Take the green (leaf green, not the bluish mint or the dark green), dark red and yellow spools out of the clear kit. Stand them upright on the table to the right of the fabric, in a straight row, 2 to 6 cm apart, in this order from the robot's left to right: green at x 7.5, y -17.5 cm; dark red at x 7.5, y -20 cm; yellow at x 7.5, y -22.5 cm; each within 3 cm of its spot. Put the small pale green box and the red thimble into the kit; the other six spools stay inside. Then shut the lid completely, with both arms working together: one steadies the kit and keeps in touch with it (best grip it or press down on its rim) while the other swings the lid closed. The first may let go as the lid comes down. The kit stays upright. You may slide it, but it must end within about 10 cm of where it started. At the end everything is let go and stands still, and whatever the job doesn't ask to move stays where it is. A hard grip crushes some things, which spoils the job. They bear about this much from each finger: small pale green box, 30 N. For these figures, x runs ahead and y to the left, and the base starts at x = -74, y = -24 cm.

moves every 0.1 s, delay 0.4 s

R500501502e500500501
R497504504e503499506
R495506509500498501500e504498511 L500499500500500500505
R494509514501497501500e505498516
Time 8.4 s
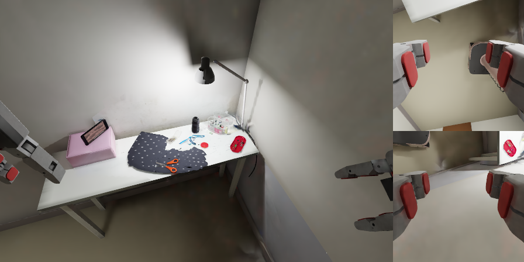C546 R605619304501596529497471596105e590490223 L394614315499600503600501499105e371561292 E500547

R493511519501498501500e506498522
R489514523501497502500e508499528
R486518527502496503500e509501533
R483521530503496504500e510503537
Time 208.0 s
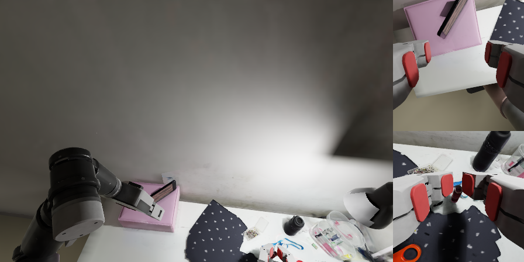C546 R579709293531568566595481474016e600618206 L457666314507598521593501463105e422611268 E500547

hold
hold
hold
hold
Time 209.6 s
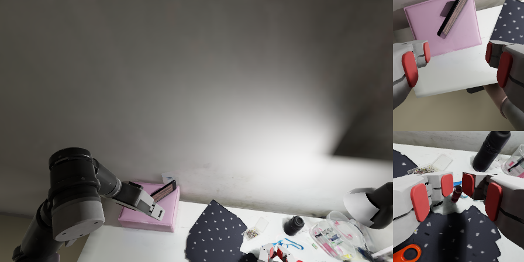C546 R579709293531568566595481474016e600618206 L457666314507598521593501463105e422611268 E500547

hold
hold
hold
hold
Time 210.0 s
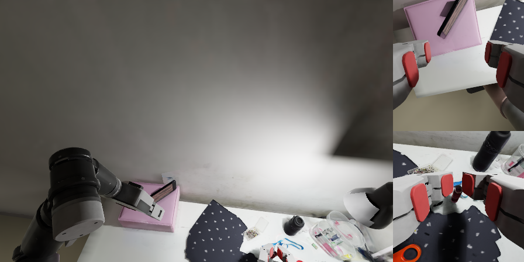C546 R579709293531568566595481474016e600618206 L457666314507598521593501463105e422611268 E500547

hold
hold
R500500500500500500516
R500500500500499500516
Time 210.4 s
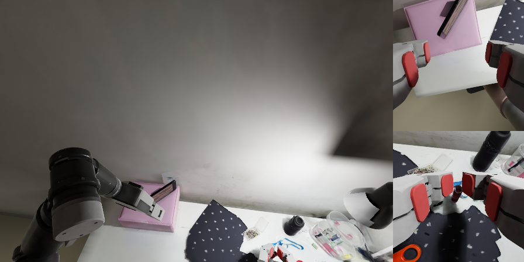C546 R579709293531568566595481474016e600618206 L457666314507598521593501463106e422611268 E500547

hold
hold
hold
hold
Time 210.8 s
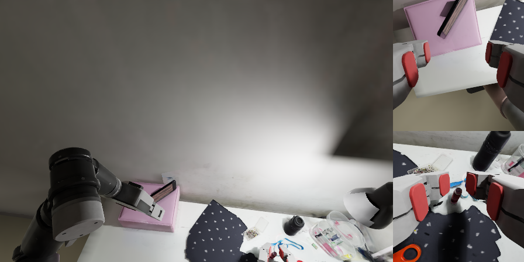C546 R579709293531568566595482474030e600618206 L457666314507598521593501463105e422611268 E500547

hold
hold
hold
hold
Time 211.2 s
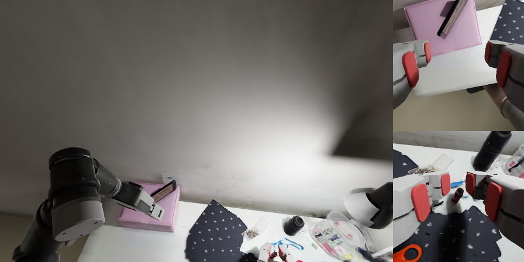C546 R579709293531568566595482475032e600618206 L457666314507598521593501463105e422611268 E500547

hold
hold
hold
hold
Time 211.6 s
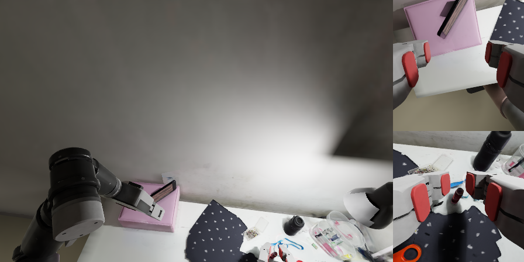C546 R579709293531568566595482475032e600618206 L457666314507598521593501463106e422611268 E500547

hold
hold
hold
hold
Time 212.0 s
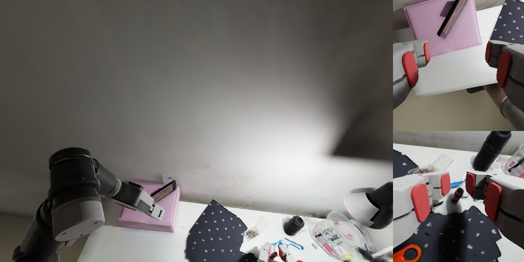C546 R579709293531568566595482475032e600618206 L457666314507598521593501463105e422611268 E500547

hold
hold
hold
hold
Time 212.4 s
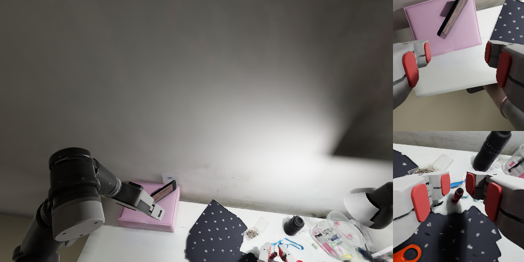C546 R579709293531568566595482475032e600618206 L457666314507598521593501463105e422611268 E500547

hold
hold
hold
hold
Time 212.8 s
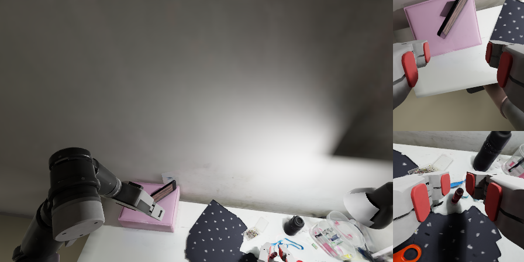C546 R579709293531568566595482475032e600618206 L457666314507598521593501463105e422611268 E500547

hold
hold
hold
hold
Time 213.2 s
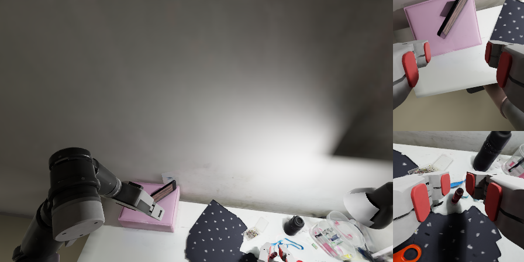C546 R579709293531568566595482475032e600618206 L457666314507598521593501463104e422611268 E500547

hold
hold
hold
hold
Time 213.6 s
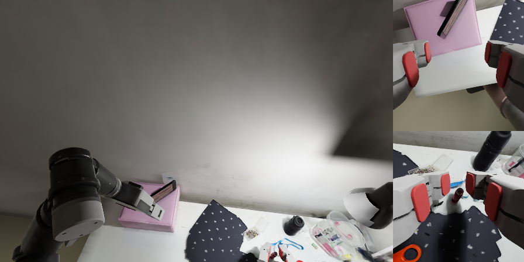C546 R579709293531568566595482475032e600618206 L457666314507598521593501463105e422611268 E500547

hold
hold
hold
hold
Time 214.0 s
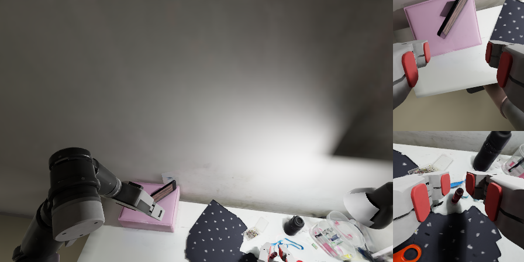C546 R579709293531568566595482475032e600618206 L457666314507598521593501463106e422611268 E500547

hold
hold
hold
hold
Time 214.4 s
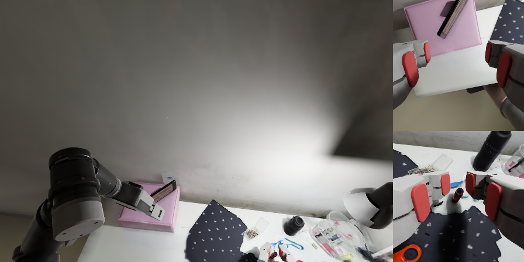C546 R579709293531568566595482475032e600618206 L457666314507598521593501463104e422611268 E500547

hold
hold
R500499499
R500498499
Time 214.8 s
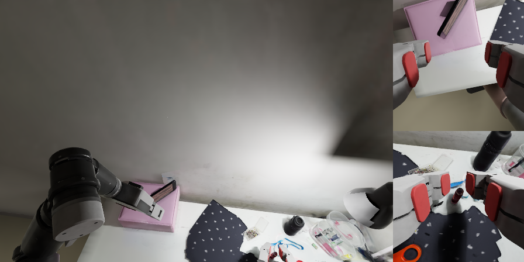C546 R579709293531568566595482475032e600618206 L457666314507598521593501463105e422611268 E500547

R499496498
R498494496
R497491495
R497489494
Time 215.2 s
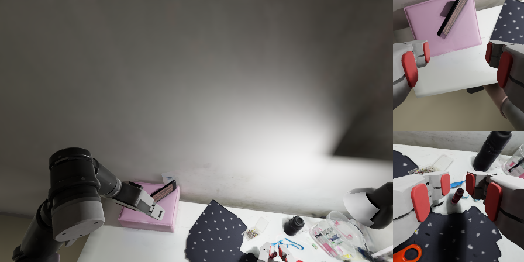C546 R578708293531568566595482475032e600618206 L457666314507598521593501463105e422611268 E500547

R498491495
R498491495
R497488494
R497489495
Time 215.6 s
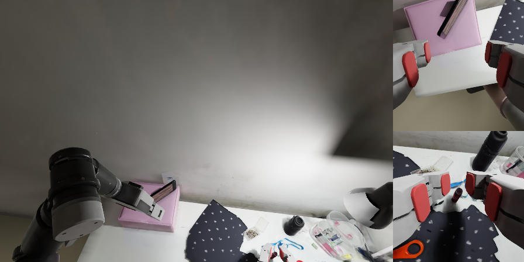C546 R578705291531568566595482475032e601617204 L457666314507598521593501463104e422611268 E500547

R498489495
R498488495
R498493497
R499498499
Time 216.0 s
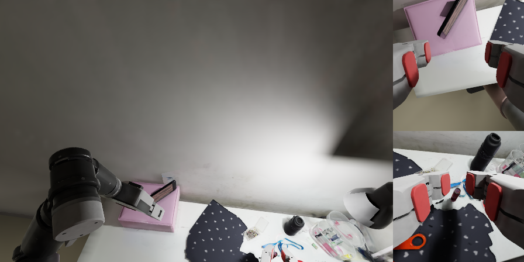C546 R577701289531568566595481475032e601616202 L457666314507598521593501463105e422611268 E500547

hold
hold
hold
hold
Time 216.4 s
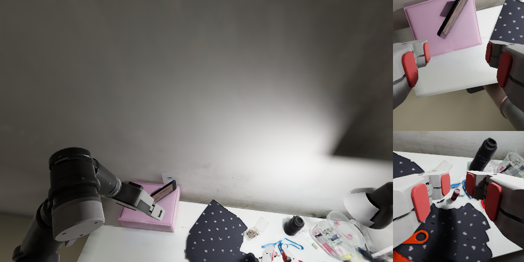C546 R577697288531568566595482475032e601616201 L457666314507598521593501463105e422611268 E500547

hold
hold
hold
hold
